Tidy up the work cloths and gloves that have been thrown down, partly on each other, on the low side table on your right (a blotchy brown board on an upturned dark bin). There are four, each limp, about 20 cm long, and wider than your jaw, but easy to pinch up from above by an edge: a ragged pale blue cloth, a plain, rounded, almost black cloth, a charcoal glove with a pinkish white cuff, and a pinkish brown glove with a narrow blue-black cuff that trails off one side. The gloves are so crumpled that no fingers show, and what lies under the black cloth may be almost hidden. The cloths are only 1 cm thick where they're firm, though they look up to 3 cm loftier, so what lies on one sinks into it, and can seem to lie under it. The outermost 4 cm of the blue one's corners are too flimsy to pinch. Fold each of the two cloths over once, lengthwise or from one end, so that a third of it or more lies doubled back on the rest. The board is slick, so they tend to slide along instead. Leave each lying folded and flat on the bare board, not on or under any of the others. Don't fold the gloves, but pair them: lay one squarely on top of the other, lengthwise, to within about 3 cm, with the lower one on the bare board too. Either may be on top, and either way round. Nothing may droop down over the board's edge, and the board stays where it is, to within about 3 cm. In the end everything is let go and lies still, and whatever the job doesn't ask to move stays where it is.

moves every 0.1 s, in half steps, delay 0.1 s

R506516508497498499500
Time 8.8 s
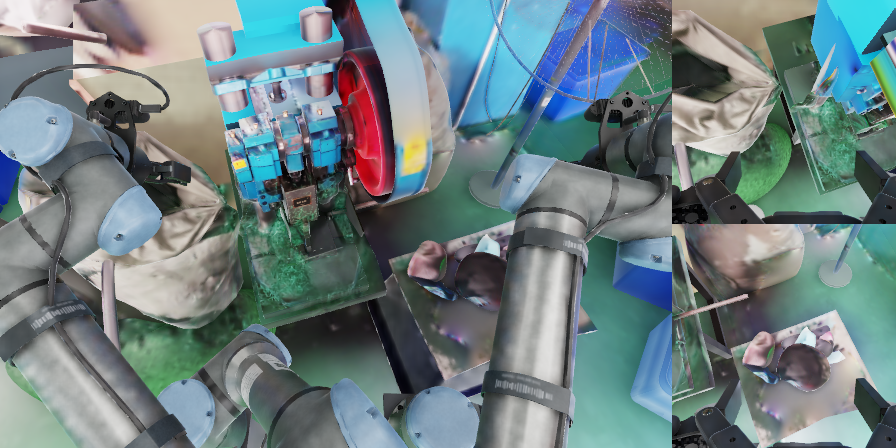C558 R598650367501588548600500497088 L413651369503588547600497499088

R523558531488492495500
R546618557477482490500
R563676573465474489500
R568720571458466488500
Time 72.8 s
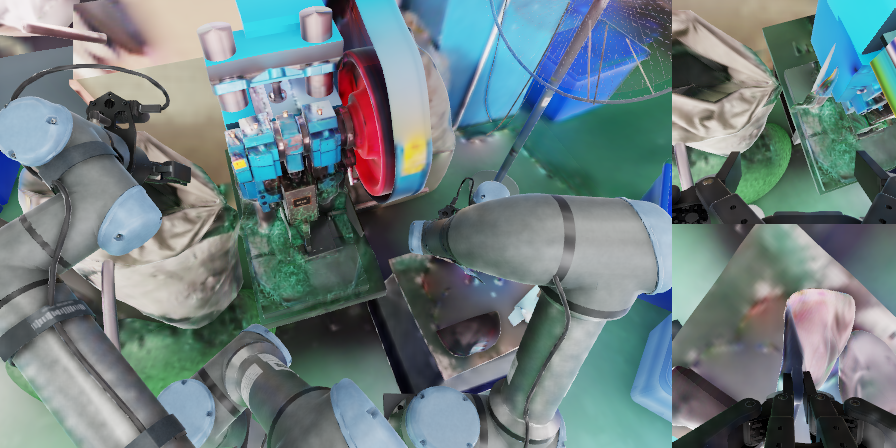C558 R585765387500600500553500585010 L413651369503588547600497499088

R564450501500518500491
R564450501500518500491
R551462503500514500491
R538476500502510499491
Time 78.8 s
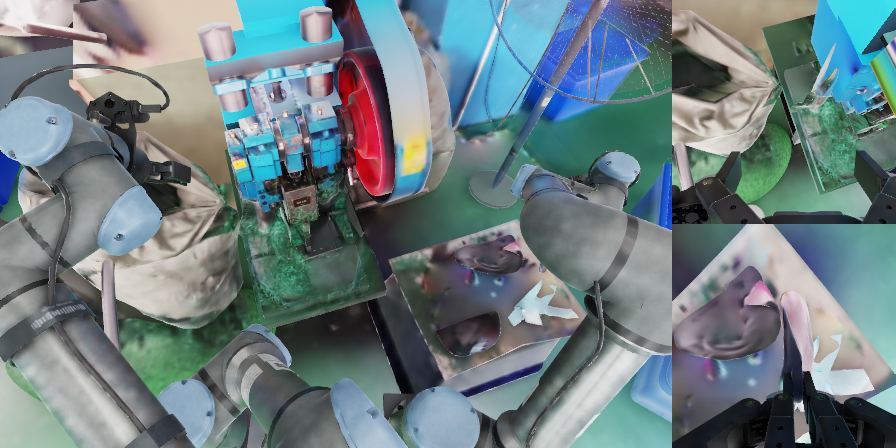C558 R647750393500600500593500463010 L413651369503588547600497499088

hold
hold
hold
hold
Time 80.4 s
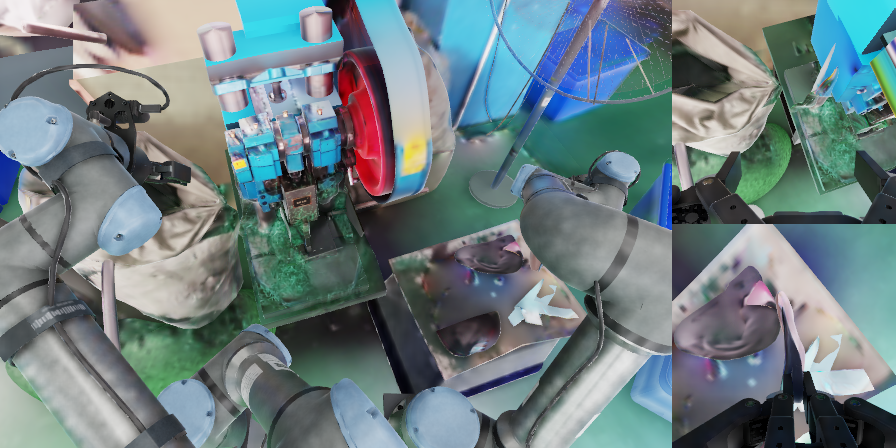C558 R647750393500600500593500463010 L413651369503588547600497499088

hold
hold
hold
hold
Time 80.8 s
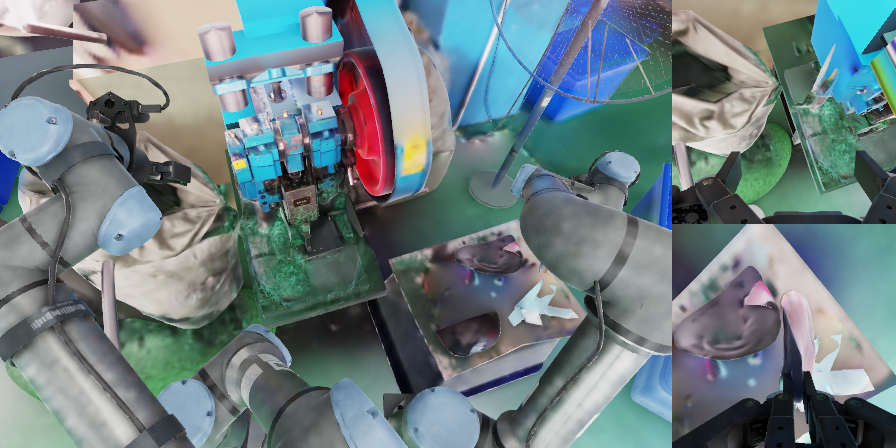C558 R647750393500600500593500463010 L413651369503588547600497499088

hold
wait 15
R504512498
R507524496
R508532494498498501491
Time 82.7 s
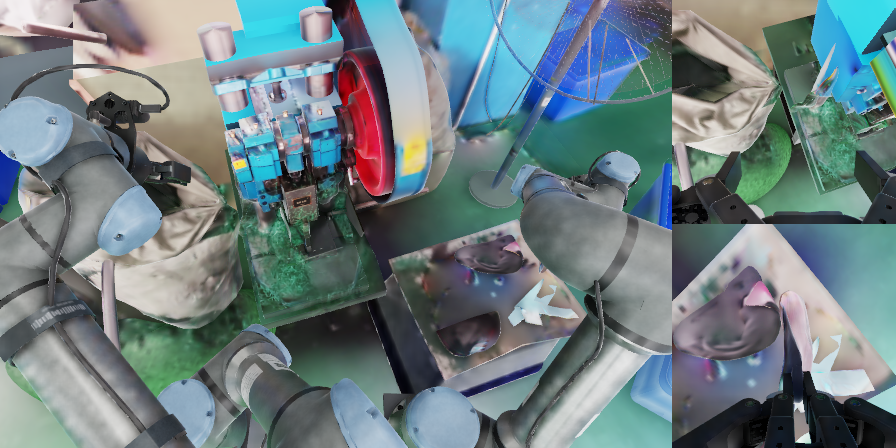C558 R648751393500600500593500463010 L413651369503588547600497499088

R507530492
R504530495
R504530498
R501534497
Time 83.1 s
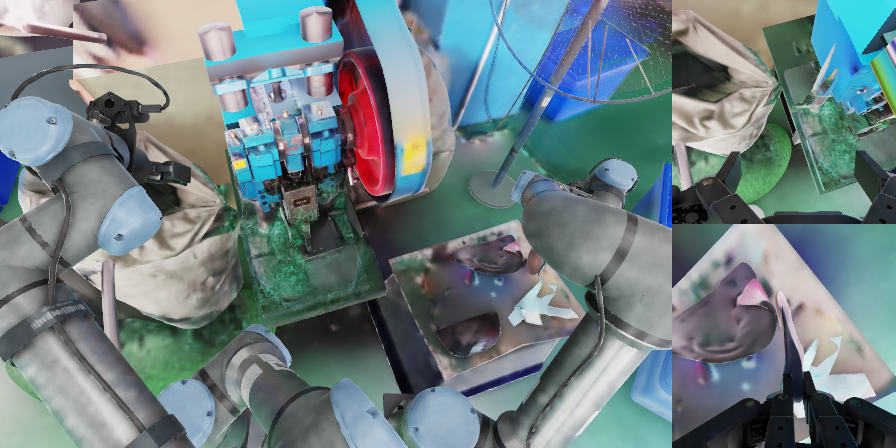C558 R649756392500600500593500464010 L413651369503588547600497499088

R501522497
R490518503
R480514506
R473518509
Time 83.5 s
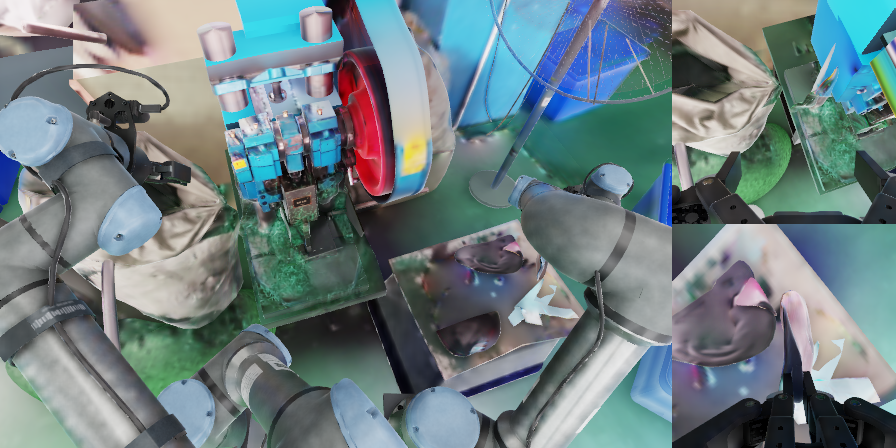C558 R648761393500600500593500464010 L413651369503588547600497499088

R473512509
R470510511
R467508510
R467506510
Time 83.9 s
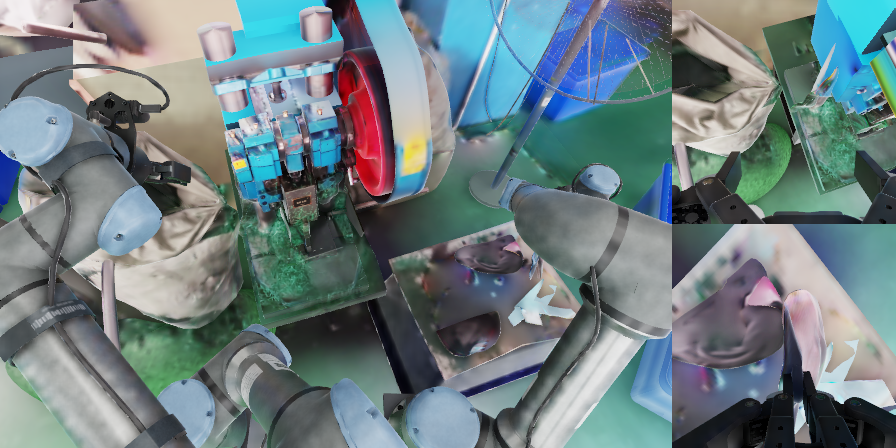C558 R644763394500600500593500464010 L413651369503588547600497499088

R472502510
R472502512
R472504512
R470506511
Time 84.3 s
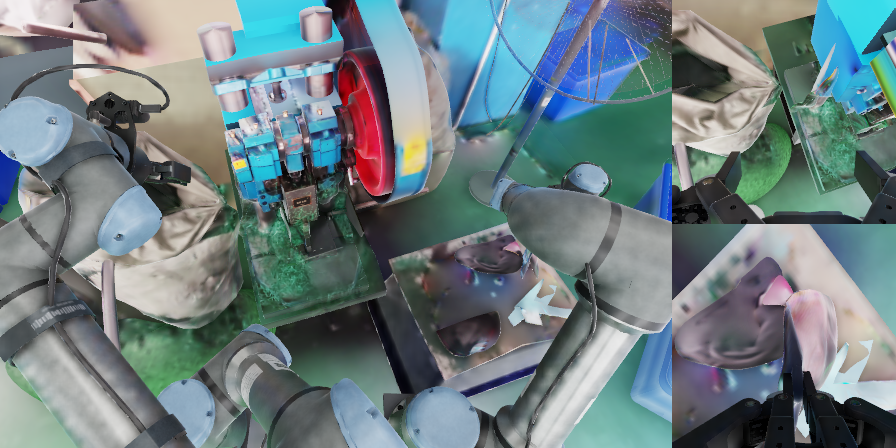C558 R638764396500600499593500464010 L413651369503588547600497499088

R470506511
R468506512
R476502510
R475504508
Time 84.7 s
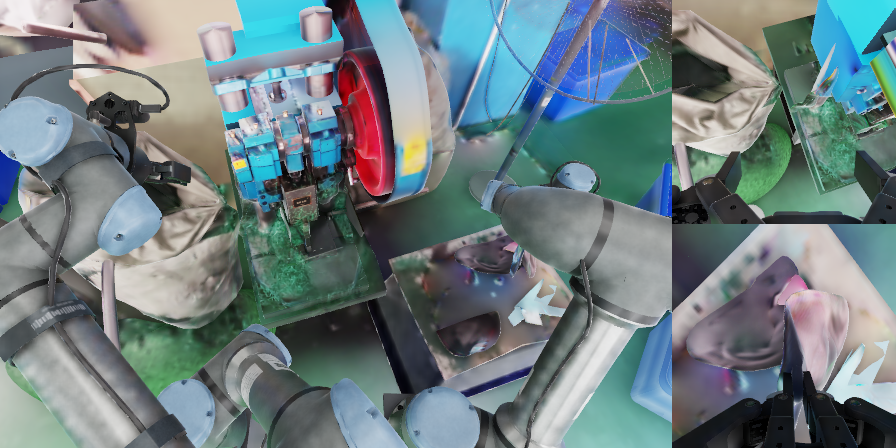C558 R633766398500600499593500464010 L413651369503588547600497499088

R475508508
R470512511
R472512510
R470514511
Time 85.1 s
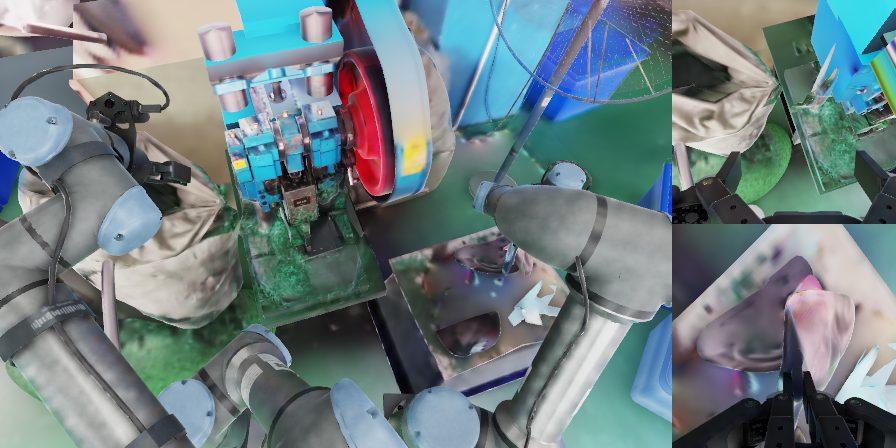C558 R629767400500600500593500464010 L413651369503588547600497499088

R472512510
R473516509
R474518507
R472520508
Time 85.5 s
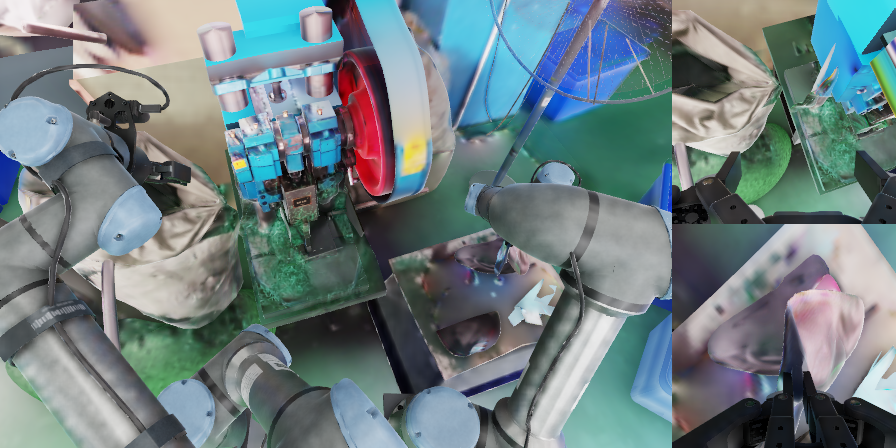C558 R624770402500600500593500464010 L413651369503588547600497499088

R472520508
R473520509
R475518508
R475520508
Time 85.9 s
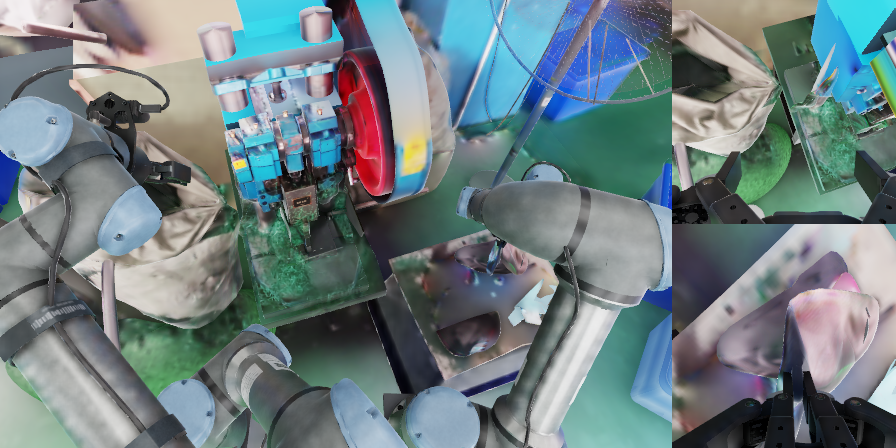C558 R619773403500600500593500464010 L413651369503588547600497499088

R476524506
R476526506
R479526507
R479526507
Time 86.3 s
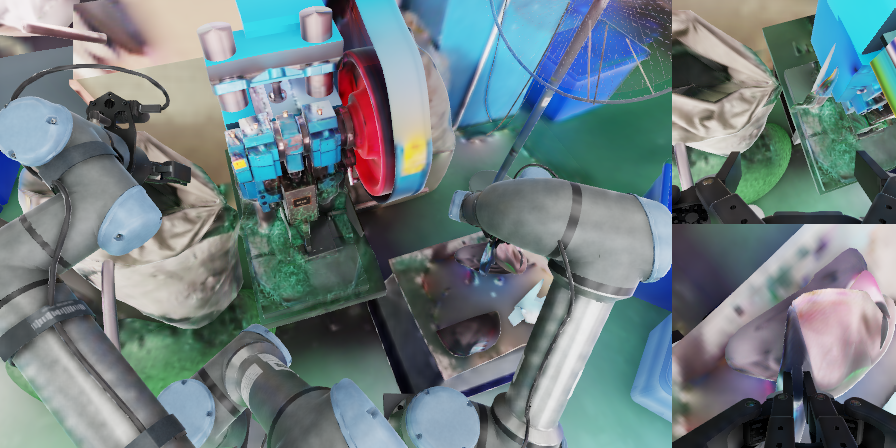C558 R615777405500600500593500464010 L413651369503588547600497499088

R480524506
R480524506
R482526505
R484528504
